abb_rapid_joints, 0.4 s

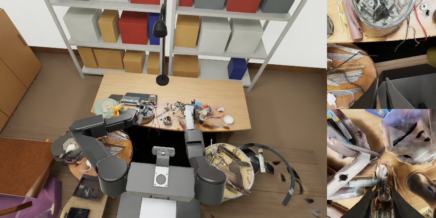R joints -44 -3 8 -48 9 -18 83, 592 -189 39, 18 -22 -96, -18 -96 19, 28. L joints 66 -45 -84 108 78 53 -67, 446 209 152, 23 -4 -97, -17 -99 0, 12. Camera -190 -6 1283, 56 3 -83, 9 -100 2
T_ROB_R: MoveAbsJ [-43.6,-3.4,7.7,-47.8,9.4,-18.5,82.7], vmax, fine, tool0;
T_ROB_R: g_MoveTo 28.2;
T_ROB_L: MoveAbsJ [66.2,-44.8,-84.2,108.4,77.6,53.4,-67.4], vmax, fine, tool0;
T_ROB_L: g_MoveTo 11.6;

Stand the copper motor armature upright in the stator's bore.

T_ROB_R: MoveAbsJ [-43.2,-3.2,7.2,-46.3,8.8,-18.6,81.1], vmax, fine, tool0;
T_ROB_R: g_MoveTo 28.7;
T_ROB_L: g_MoveTo 11.1;
